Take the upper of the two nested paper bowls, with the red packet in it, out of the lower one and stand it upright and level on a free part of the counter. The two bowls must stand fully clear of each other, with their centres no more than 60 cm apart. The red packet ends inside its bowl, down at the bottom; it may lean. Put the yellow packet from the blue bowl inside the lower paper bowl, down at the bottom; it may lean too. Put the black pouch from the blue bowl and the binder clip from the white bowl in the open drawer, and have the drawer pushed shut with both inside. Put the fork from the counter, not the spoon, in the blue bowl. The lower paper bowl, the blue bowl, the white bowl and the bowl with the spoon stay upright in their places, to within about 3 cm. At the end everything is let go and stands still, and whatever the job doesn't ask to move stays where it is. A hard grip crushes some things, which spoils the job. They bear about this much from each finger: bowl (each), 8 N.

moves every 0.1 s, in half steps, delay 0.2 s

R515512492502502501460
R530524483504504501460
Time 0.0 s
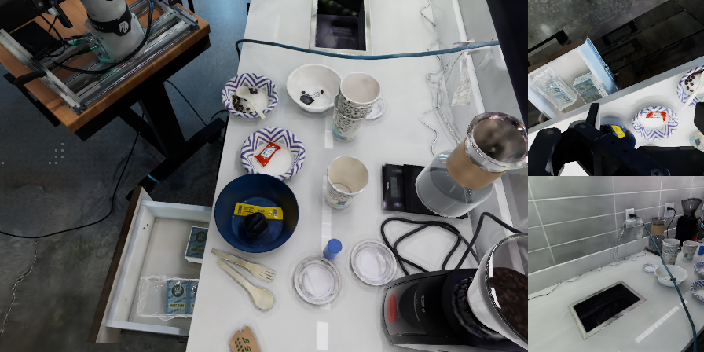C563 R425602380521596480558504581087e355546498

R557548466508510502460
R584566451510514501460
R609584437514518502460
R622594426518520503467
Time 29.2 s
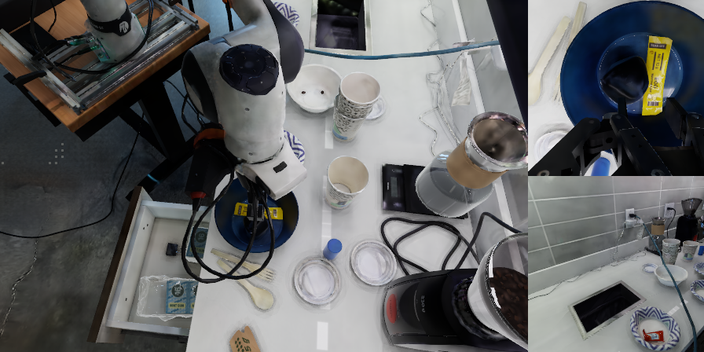C563 R498661312502600491511509599042e434571419

R495504482500504506500
R492506483500504506500
R495504482
R502498484
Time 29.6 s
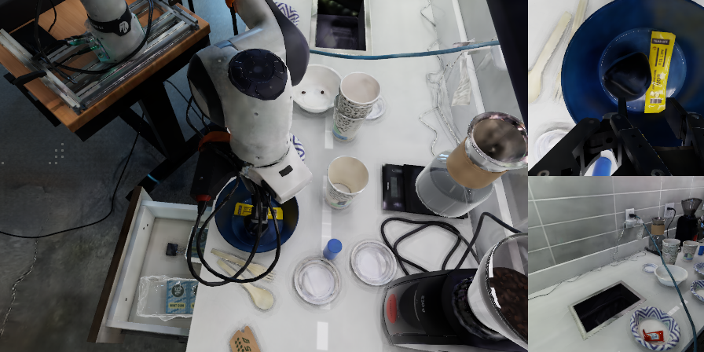C563 R497662312500600491511508599042e435574417

R509492490
R509490496
R508490500
R503494503
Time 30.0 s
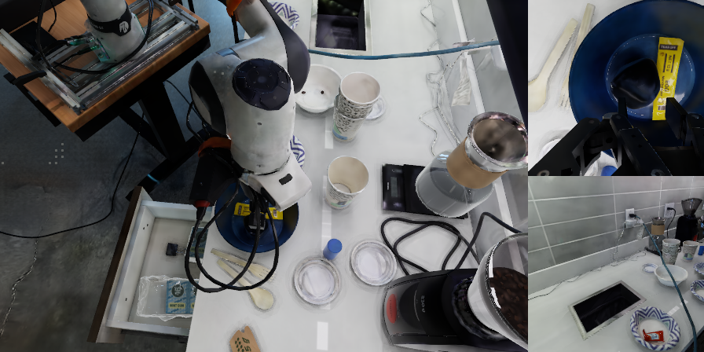C563 R497662309498600491512510599042e435576416

hold
R497502503
R497502503
R497502503
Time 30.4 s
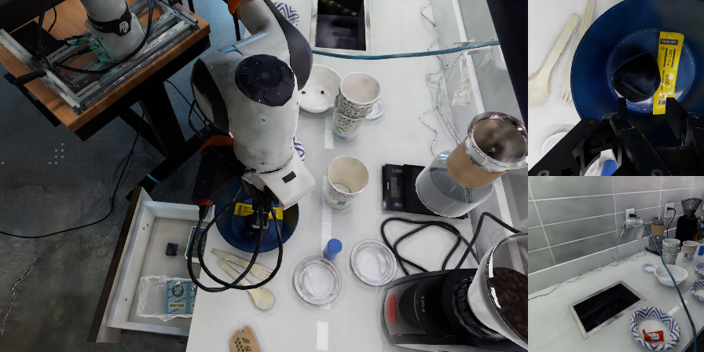C563 R498662309499600491512510599042e435576416

R497502503
R497502503
R497502503
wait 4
R500496500
R500496500
R492514500498498499526
R482532497498498499526
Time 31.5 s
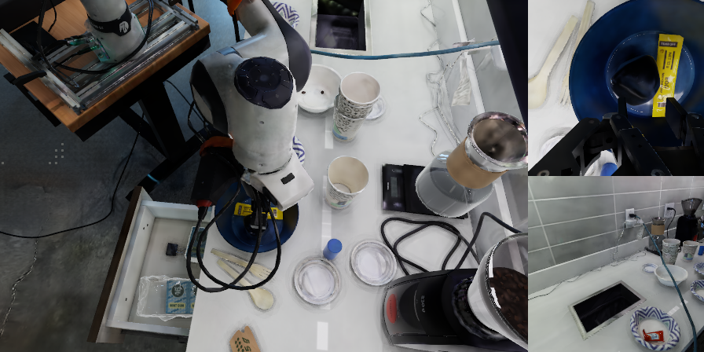C563 R497662310498600491512509599042e435576416

R479554494498498499523
R477568492498498499514
R486564490
R495556488
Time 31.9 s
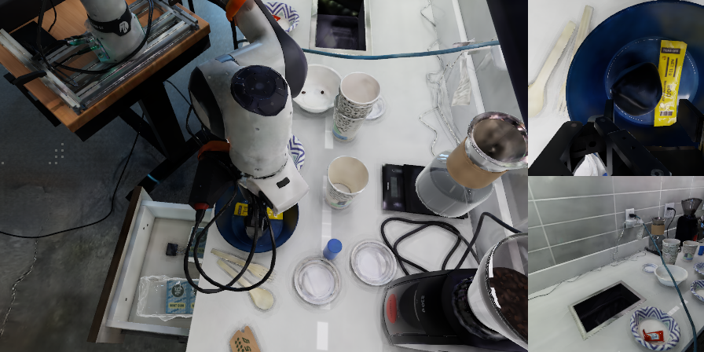C563 R494669310498600491513509599068e435577415

R501546488
R504540485
R506528485
R504520485
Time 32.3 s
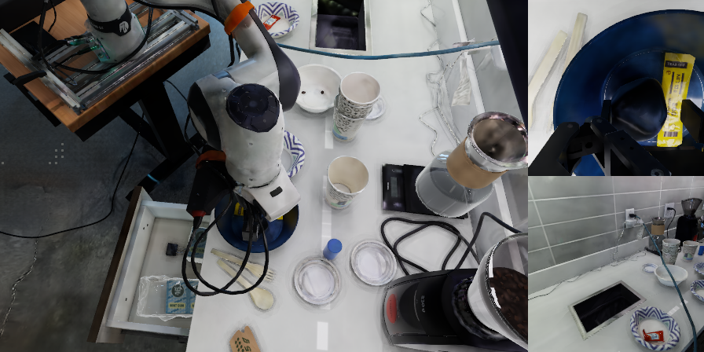C563 R493675310498600491513509599068e435578415

R506514487
R506510487
R506508487
R504508487
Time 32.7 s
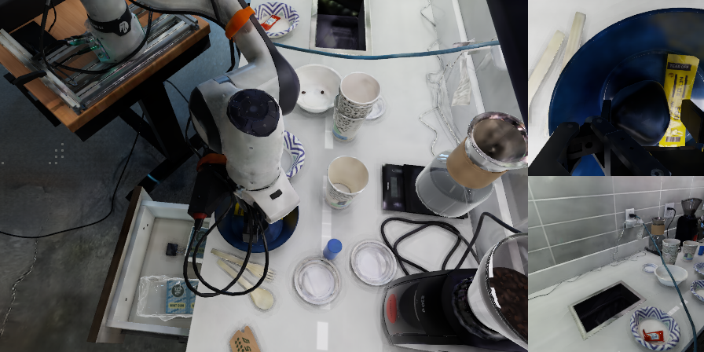C563 R493676310498600491513509599068e435578414

R504508487
R505508491
R504504493
R505500495
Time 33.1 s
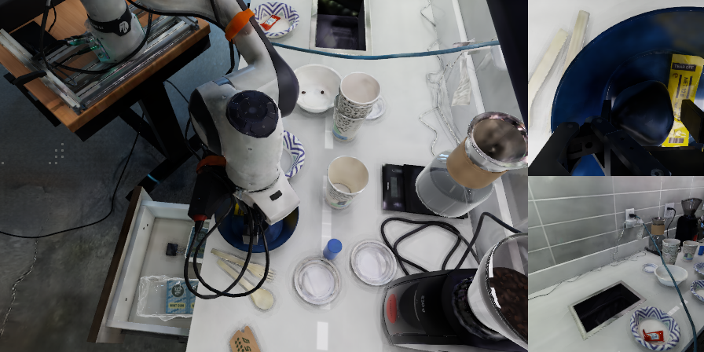C563 R493677309498599490511510599068e435579414

R505498495
R505496497
hold
hold
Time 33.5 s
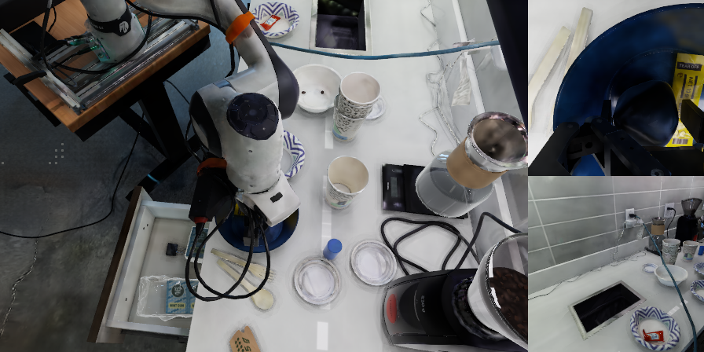C563 R494677308498599489511511599068e435580414

hold
R499502504
R499502504
R499500504
R499500504
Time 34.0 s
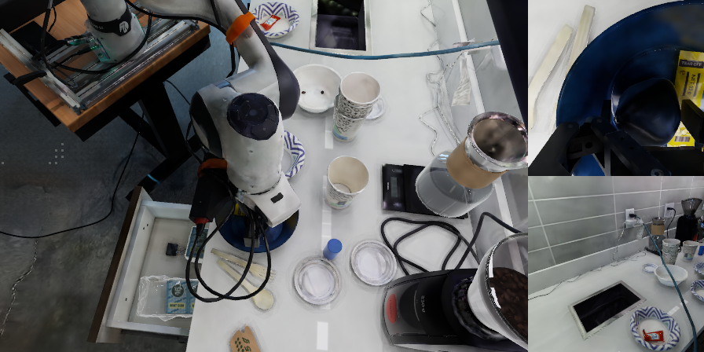C563 R494677308499599489511511599068e436580414

R499498504
R499498504
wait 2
R499498502502500501460
R499498502502500501460
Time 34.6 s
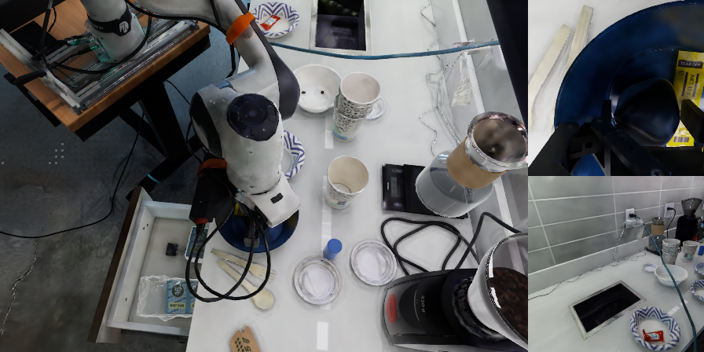C563 R494677308499599490511510599068e436580414

R500498500500500500460
R500500500500500500465
R500502500500500500475
R498502499500500500479
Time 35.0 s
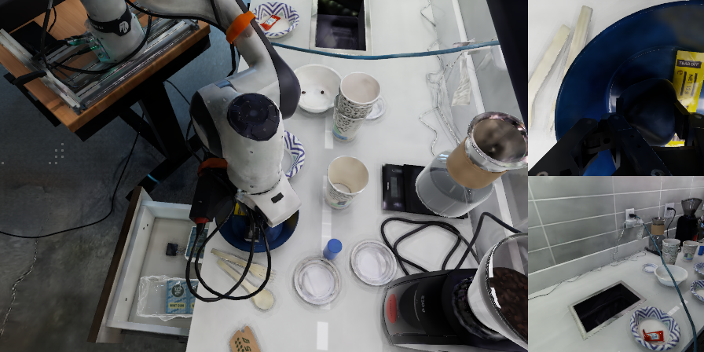C563 R494677308499600490511510599041e435580414

R498502499500500500479
R498502499500500500479
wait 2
R496480501
R494458500
R489416501
R484378504
R452358507
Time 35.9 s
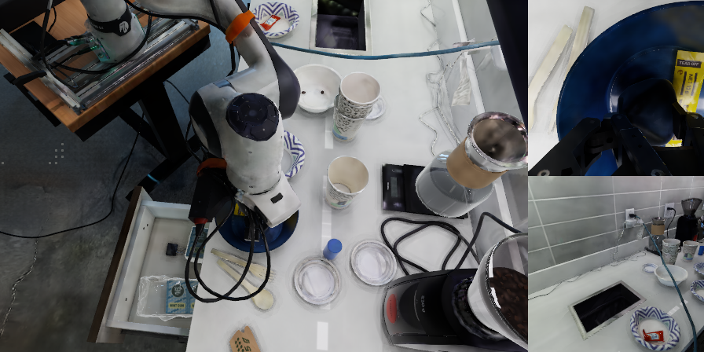C563 R494673307499600490511510599041e434577414

R421352509502500501490
R373394510504500501490
R336440514506500500490
R316492519508500500490
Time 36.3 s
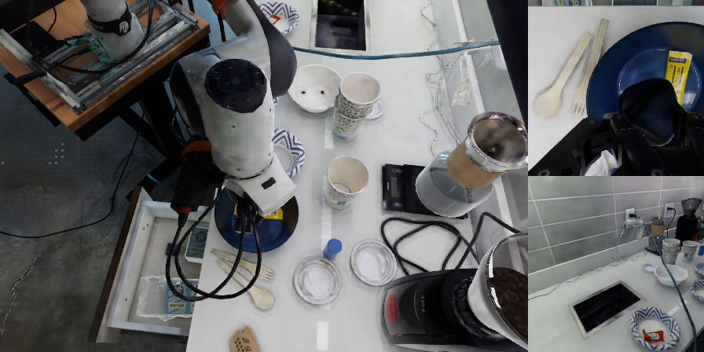C563 R488655306501600491511509599041e429571415

R312524524508500500490
R333560524507500498490
R354586523505500495490
R373606523504500493490
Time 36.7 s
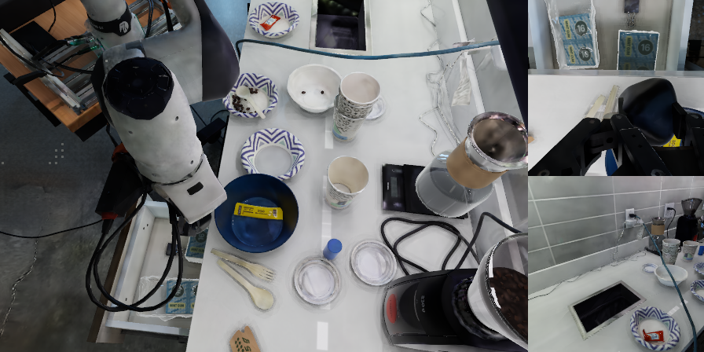C563 R461656305500600497511503599041e420563416

R383618519504500495490
R400628516
R416638510499500496490
R445648505
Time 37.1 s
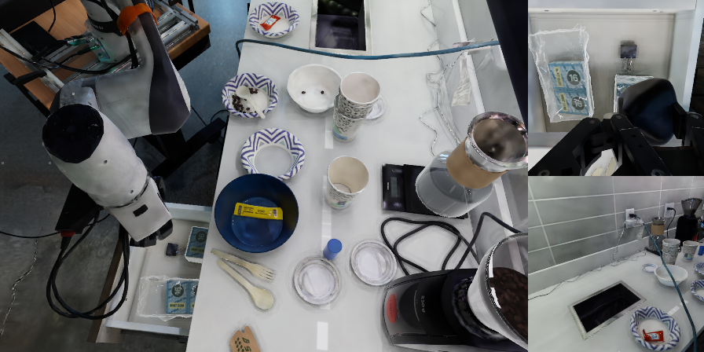C563 R439676307502600502512498599041e415564413

R466656503
R485642500
R497626497
R502594494
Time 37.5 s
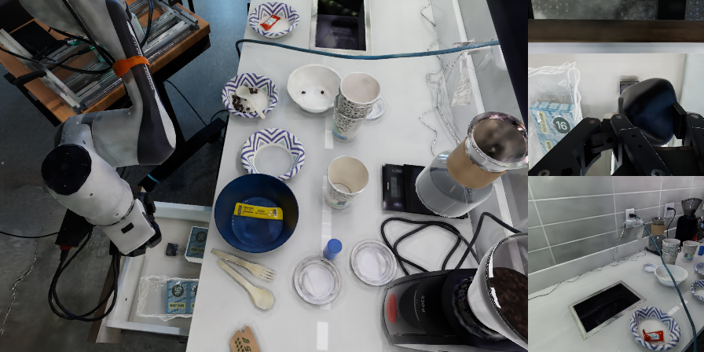C563 R433697309503600503511497599041e414569408

R503570488
R504548485494500498490
R503538482494500498490
R503524482494500498490
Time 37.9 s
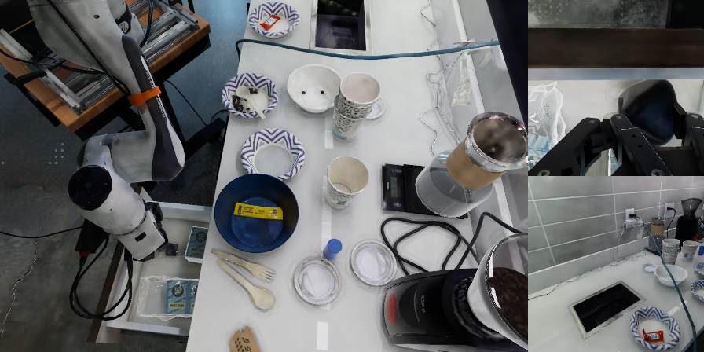C563 R433711310503600503511497599041e415576403

R503512482494500498490
R502504484494500498490
R504498485494500498490
R504498487494500498490
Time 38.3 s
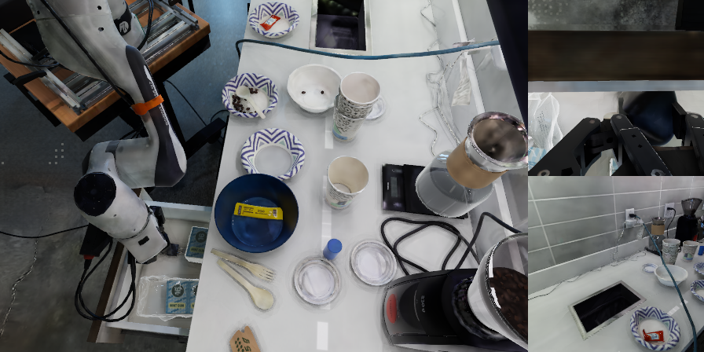C563 R432714310503600503511497599041e416579402

R504498487494500498490
R503500490
R502500494
hold
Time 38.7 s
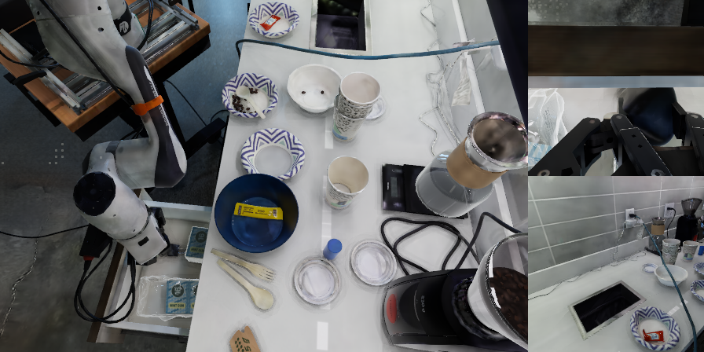C563 R433714308504600501511498599041e416579402

hold
hold
hold
R499500502500500500527
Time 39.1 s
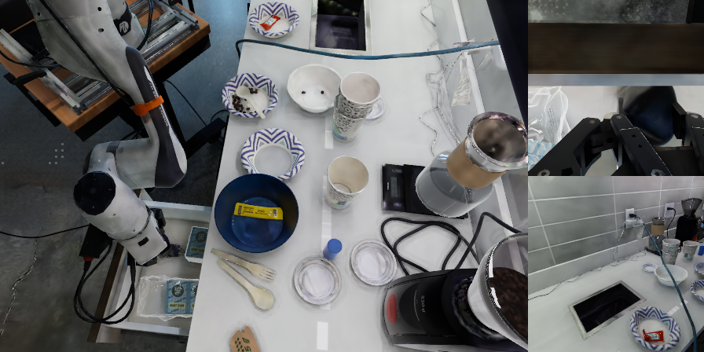C563 R433714308504600500511499599041e416579402

R499498502500500500527
R499498502500500500527
R499498502500500500518
R499478502500500500509
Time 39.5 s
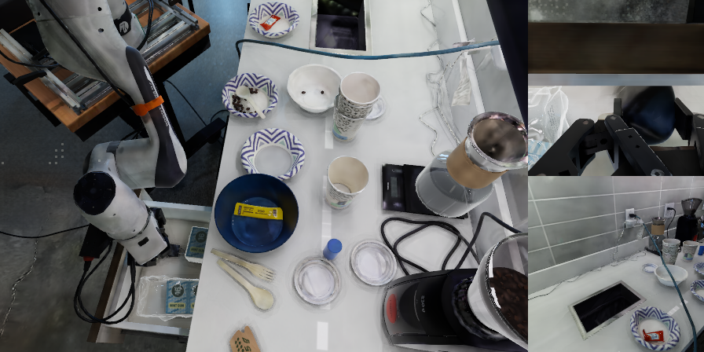C563 R433714308504600500511499599059e416579402

R499458502
R495420505
R490384507
R471358521
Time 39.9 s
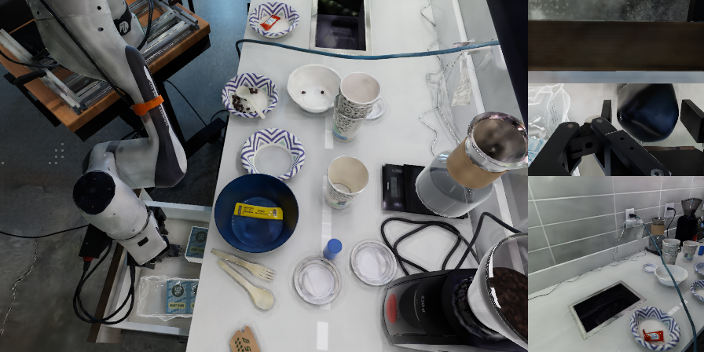C563 R434711307505600499511500599068e415577403

R454344539
R417362551505500504500
R390386560507500504500
R364438564508500502500
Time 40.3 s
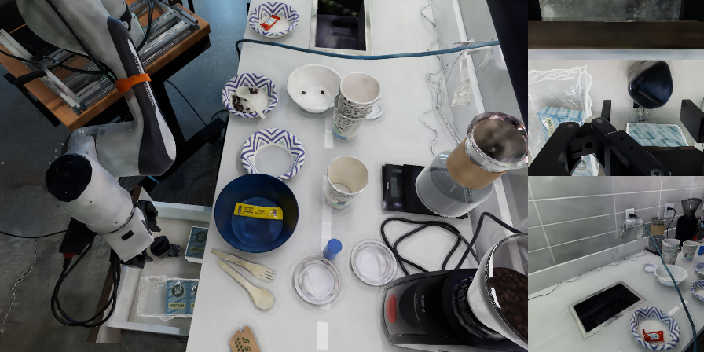C563 R429690305506600497512502599068e410567408

R352480562508498502500
R390532552507498504500
R434566542505498504500
R482574526
